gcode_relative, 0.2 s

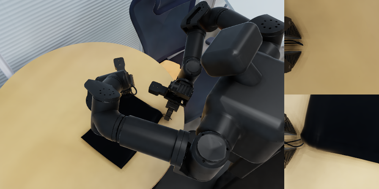R 227 -48 18, 11 3 -99, 19 -98 -1, 24. L 511 -69 20, 34 -32 -88, -67 -74 1, 24. Camera 23 483 1008, 32 -47 -82, -83 -56 0

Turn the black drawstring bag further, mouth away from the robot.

T1 G91 G1 X-0.4 Y0.2 Z-2.3 A0.0 B0.0 C-0.2 S0.0
T2 G91 G1 X0.3 Y-0.3 Z-1.9 A0.3 B-0.2 C-0.1 S0.0
